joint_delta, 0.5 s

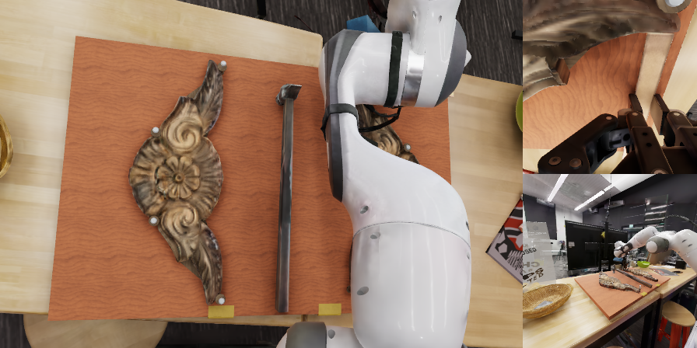R joints 4 42 -27 -71 -9 115 82, 715 -277 51, -5 -44 -89, 100 -8 -2, 17. Camera 449 193 732, 12 -24 -96, -5 -97 24

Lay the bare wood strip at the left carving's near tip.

R554394481428454464515483
